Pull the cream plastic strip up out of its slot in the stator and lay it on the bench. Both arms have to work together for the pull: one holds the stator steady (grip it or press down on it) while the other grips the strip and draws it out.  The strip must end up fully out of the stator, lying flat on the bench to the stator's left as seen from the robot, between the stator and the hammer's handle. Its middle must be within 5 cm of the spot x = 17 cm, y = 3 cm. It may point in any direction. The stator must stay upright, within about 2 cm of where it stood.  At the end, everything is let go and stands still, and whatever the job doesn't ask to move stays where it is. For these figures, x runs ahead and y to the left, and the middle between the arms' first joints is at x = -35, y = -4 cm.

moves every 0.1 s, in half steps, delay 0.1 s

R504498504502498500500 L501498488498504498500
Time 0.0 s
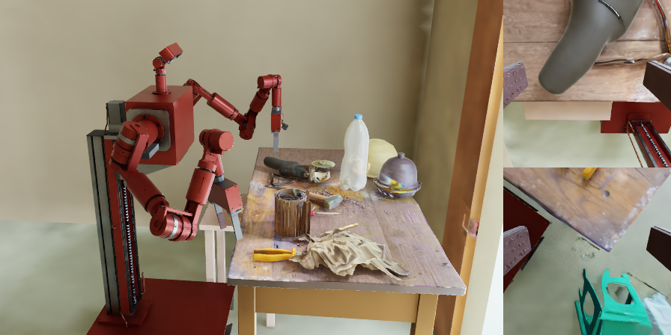C520 R485682592519598503553492415094e454660555 L526680797502600500493500400094e494654824

R509494505506498497500 L504494476495508494500
R519490512510494495492 L505486447489518491500e505482510
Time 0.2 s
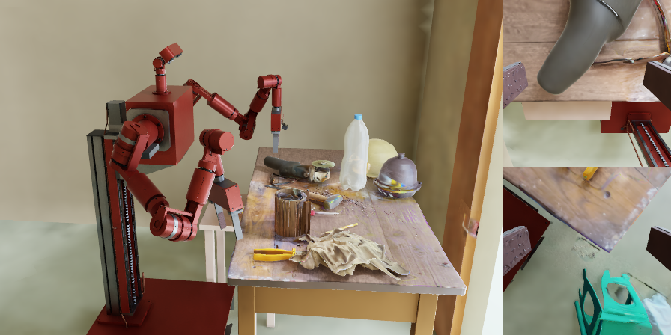C520 R485682593520598504554492416094e454660555 L526680795502600499491499400094e495654824

R528486519513490493492 L507482423485526487500e509478507
R541480528519484490488e489494487 L507476403483532486500
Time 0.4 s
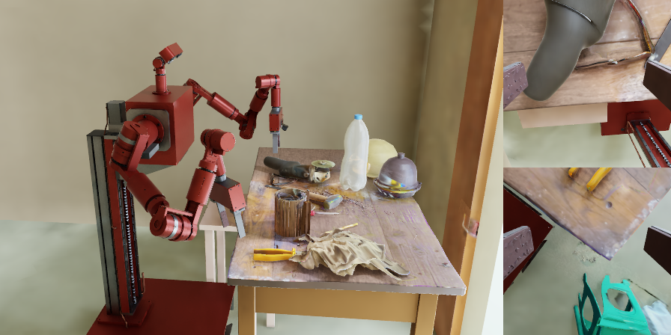C520 R489681595522597510558495419087e454660555 L526678787506600493482494402094e496653823

R550476536523480488490e489498489 L507474385480538484500
R556474539527478485486 L509472377478542482500
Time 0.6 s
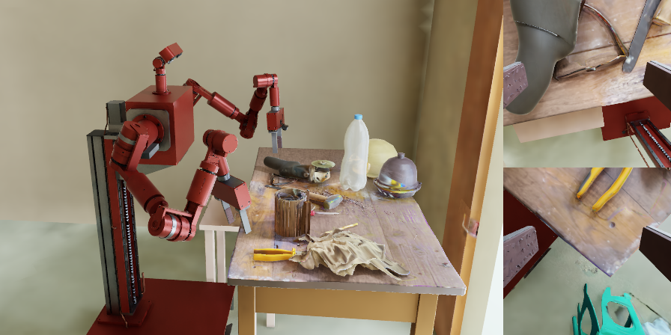C520 R494679600525595519564499423079e453660554 L527676775510598485468489406094e497652819

R558472543529478485488 L509472377476542482500e513494463
R558472543529478487485 L507470379476540482500e511494463
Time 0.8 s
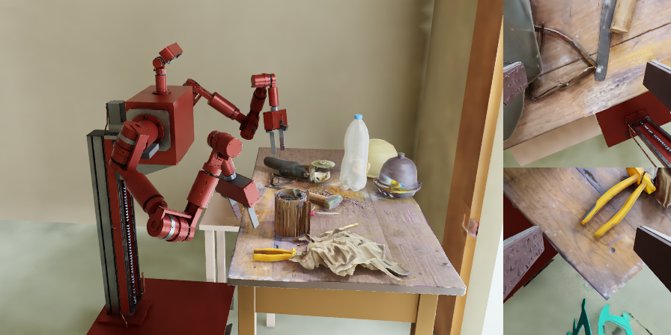C520 R499677603527592528569502428071e453660554 L528674765512597477456485412094e498652816

R560472543529476485488 L507470379478538482500
R558474543529476485484e511522531 L509474377478538482500
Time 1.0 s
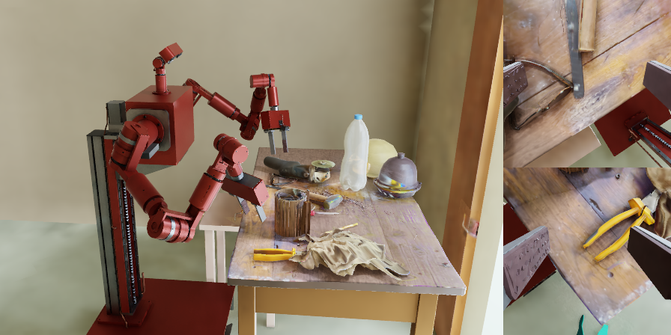C520 R505674608529587540576505435061e453662556 L529671751514594468442481421094e499651811

R556476543529476485488e515524537 L509474377478540482500
R552480545531476487485 L507478377478540482500
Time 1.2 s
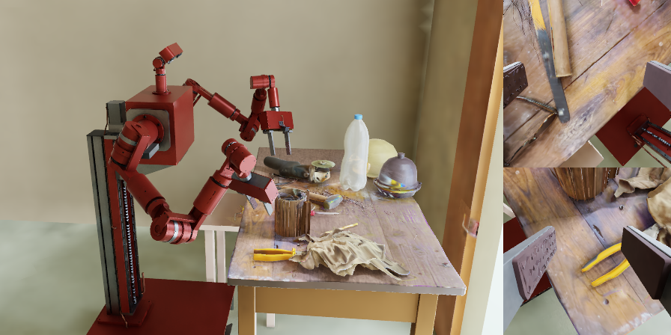C520 R511671613529580552583507444050e454664559 L529668738514590458429480432094e500651806

R552482545531476487488 L507480377476540482500
R550486546529476485485 L507484379478538484500
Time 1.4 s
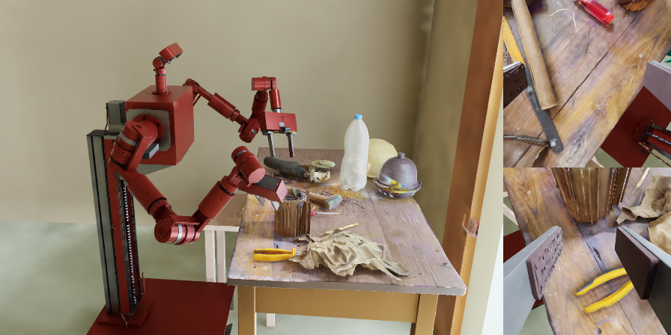C520 R517670618527573563588508453040e456666562 L530666725513585449418480446094e500652800

R548488544529476485489 L507488379481534486500
R546492544529476487486 L505490377481532486500
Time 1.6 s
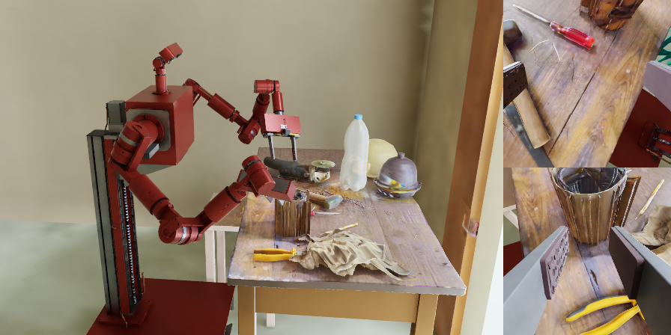C520 R522669623524564573593507463030e457667565 L531665712510581442411481459094e500652795

R544494544531476487489 L505494377481532486500
R540494542529478487487 L507498377481534486500
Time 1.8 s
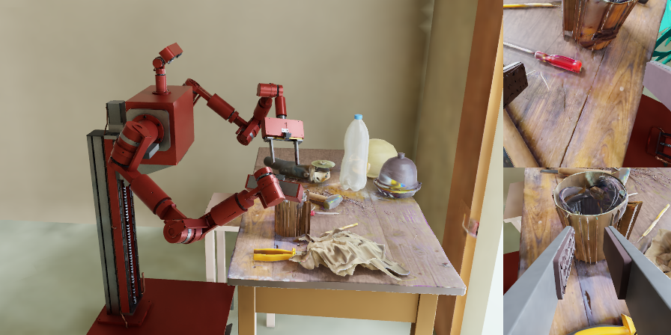C520 R527669628520555581596506473021e460668569 L531665699506576435405483472094e500652788

R538494539525478490490 L507498377481534486500
R531494531521482490494 L507498377481532486500e501462444
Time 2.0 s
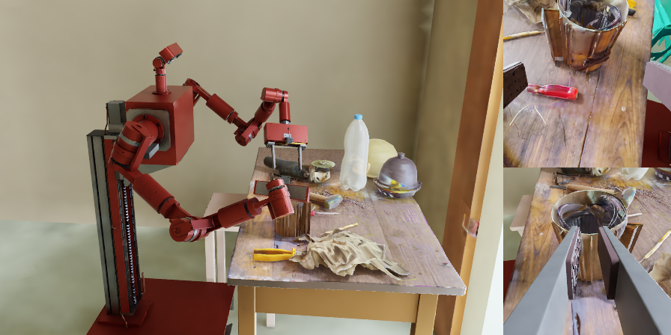C520 R531669632515545588598504482012e463667573 L533666686501572430402487485094e499650782

R526492524517488492500 L504498375481532488500e500448440
R517494514512492495500 L506496393483528490500
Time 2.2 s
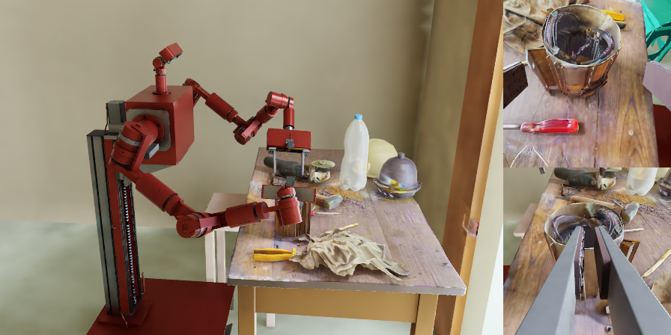C520 R534668636511539592599501488007e466666576 L533666672495567426400492499094e499646775

R511494509508494497500 L503494407485524489500
R504496502 L504494437489516493500
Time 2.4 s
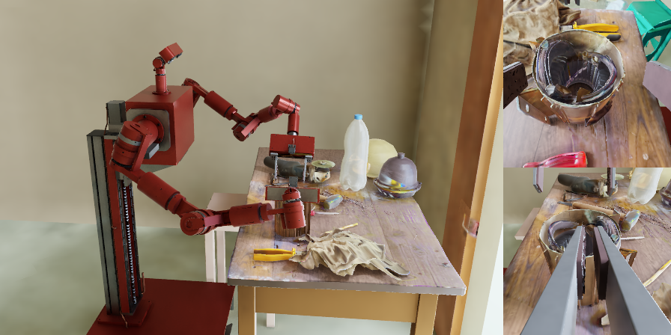C520 R536668638508535593600500491006e468664578 L533667661490563423401496510094e498640768

R502498498 L502492460494508497500
R502498496e501504510 L504494484
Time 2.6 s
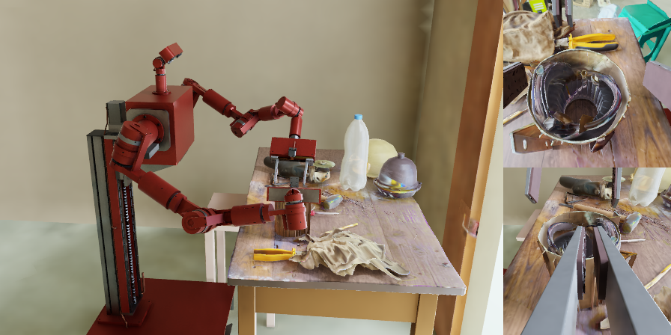C520 R536668638507534594600500492005e469664578 L532667655486561422401498516094e497635762

R501496494e501502508 L504494496
R502496496 L502496500
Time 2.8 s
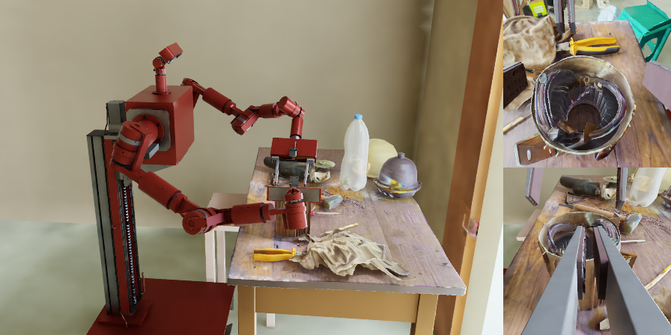C520 R536667638507534594600499492005e469664579 L533666654487561422401499516094e498632762

R502498496 L504496502
L504494500
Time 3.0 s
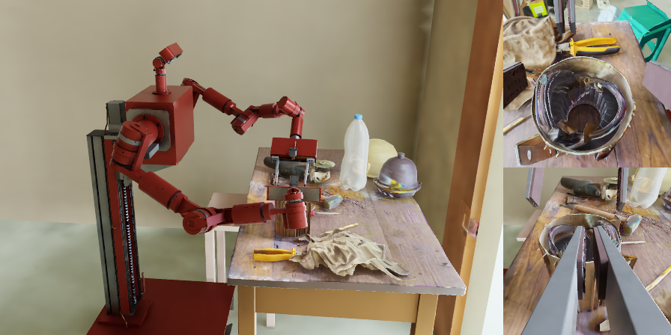C520 R536667638507534594600499493005e469664579 L533666654487561422401500517094e498632762

L502494500
hold
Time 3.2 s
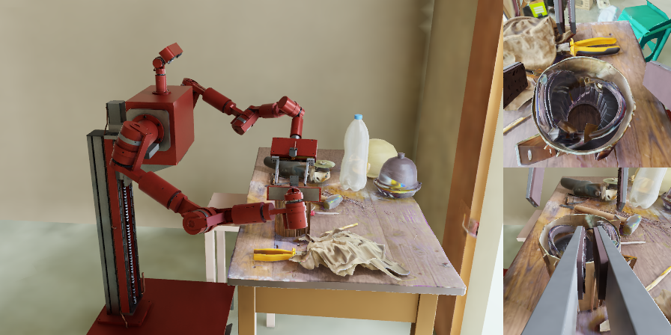C520 R536667638507534594600499493005e469664579 L533666654487561422401500516094e498632762

hold
hold
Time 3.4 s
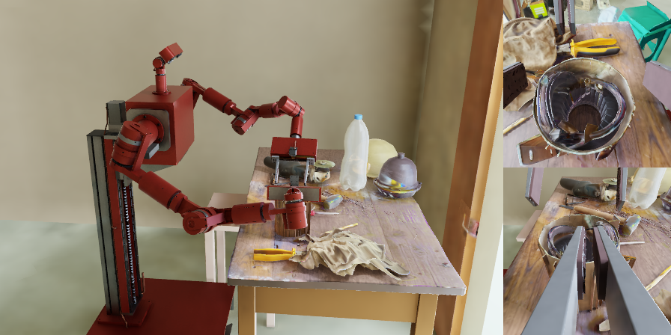C520 R536667638507534594600499493005e469664579 L533666654487560421401500516094e498632762

hold
L496504496498502500472
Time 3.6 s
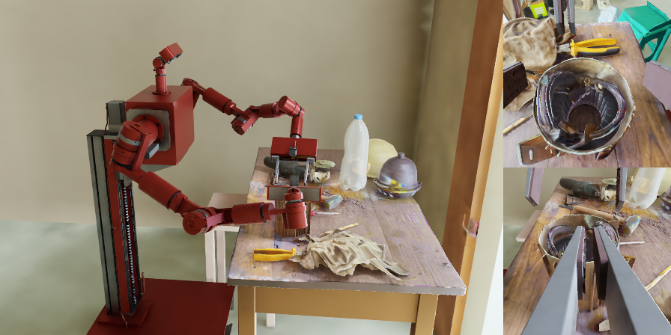C520 R536667638507534594600499492005e469664579 L533666654487560421401500516094e498632762

L489510491496504500472
R501506508 L481516486494506501460
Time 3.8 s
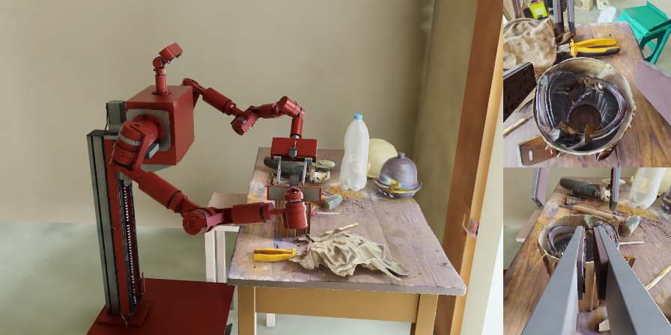C520 R536667638507534594600499492005e469664579 L533666653486560421401500517075e498632762

R501512516 L476520484494508501468
R502518524 L481526486494506503463
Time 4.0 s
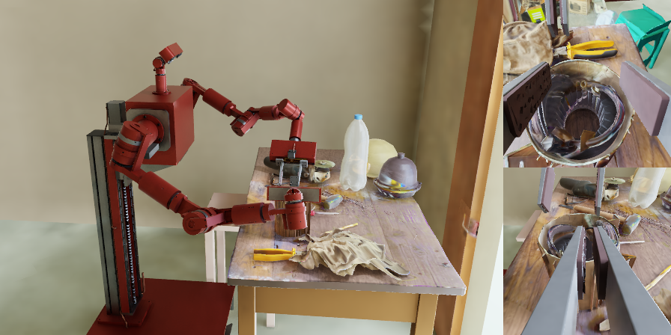C520 R536668639508534594600500492005e469664580 L530669651483557420402500520043e498634762

R503520530500502500500 L485526489496504502475
R502518522 L491530493498502500490
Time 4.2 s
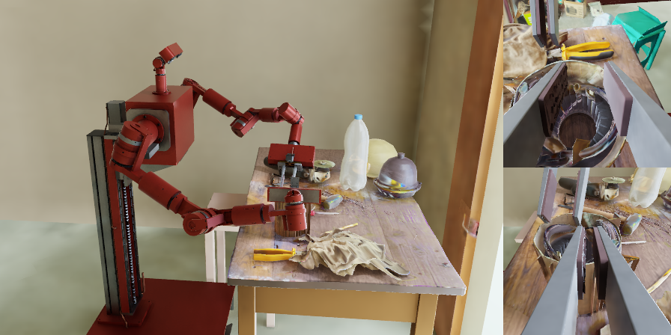C520 R537670642508534594600499492005e468666581 L528671650482556419402500522021e497635762

R501516512 L495532494
R500516504 L498528496
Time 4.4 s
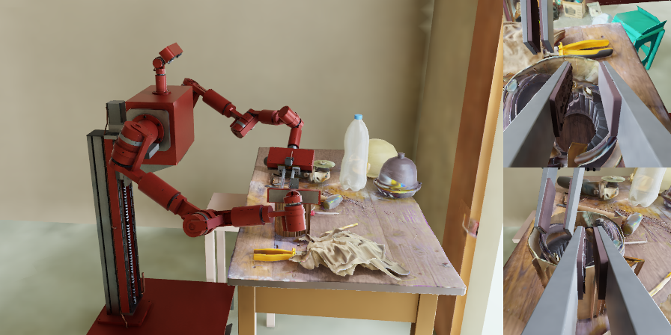C520 R537671643509534594600499491005e468667582 L528674650482556419402500522020e497635762

R498516502 L500522498
R498514502 L500512498
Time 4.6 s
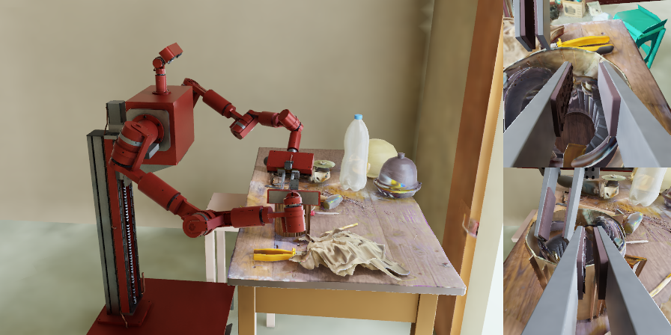C520 R537673643509534594600499491005e468667582 L528677649482556419402500522019e497636762

R500514500
R500508500
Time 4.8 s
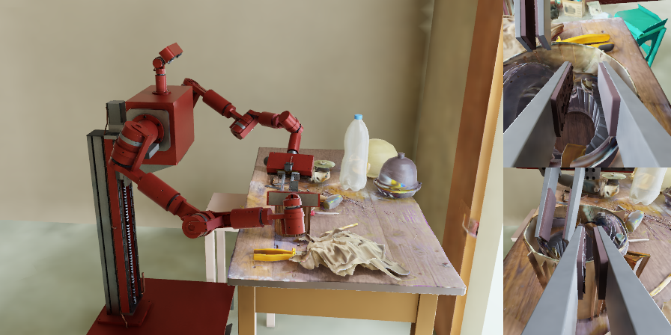C520 R537674644509534594600499491005e467668582 L528678649482556419402500522019e497636762

hold
hold
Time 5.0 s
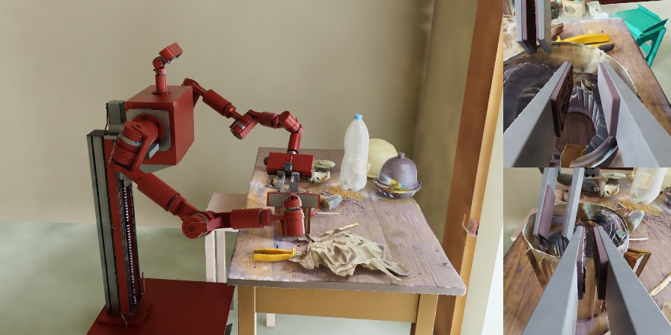C520 R537675644509533594600499491005e467668582 L528678649482556419402500522019e497636762

hold
L498508498500500500495
R500504500 L495516494500500500495
R500504500 L495518494e504480496
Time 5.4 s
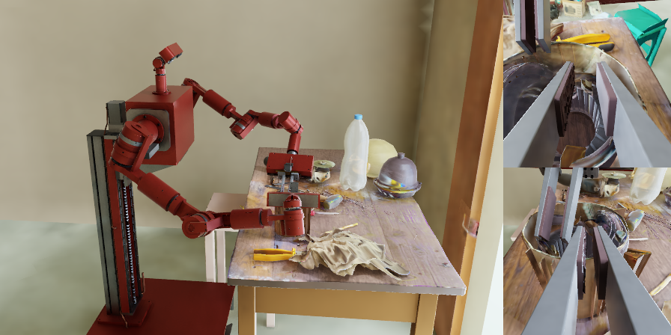C520 R537675644509533594600499491005e467668583 L527679649482556419402500522016e497636762

R500504500 L495518494e504478496
R500506500 L500510496
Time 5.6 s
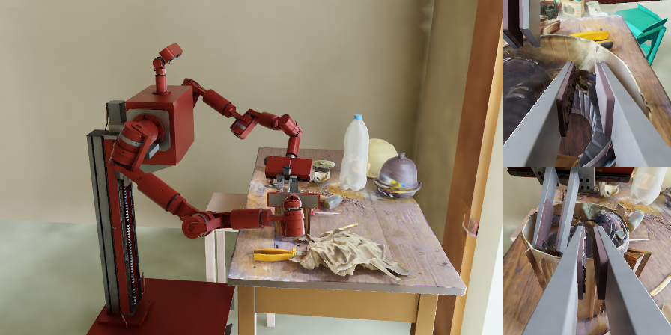C520 R537675644509533594600498491005e467668583 L527681648481555419403500522015e497635762

R500506500
R500506500 L500500500500500502485
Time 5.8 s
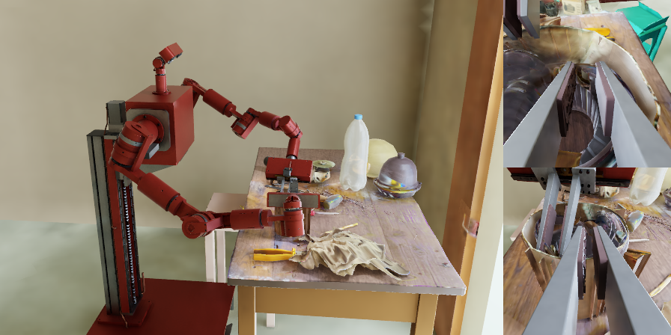C520 R537675644509533594600498492005e467668583 L527683648482556419402500522015e497634762

R500506500 L500498500500502500485
L500498500
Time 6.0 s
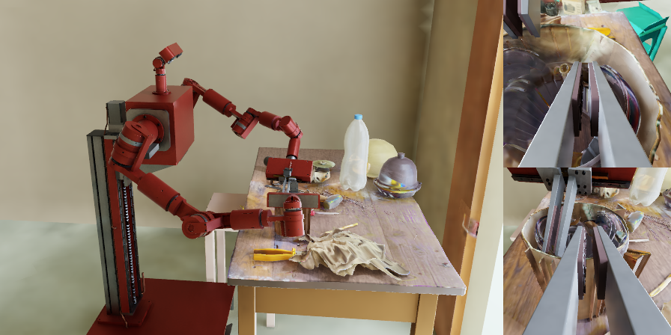C520 R537675644509533594600498492005e467668583 L527682648481556419402499522004e497633761

R500504500
hold
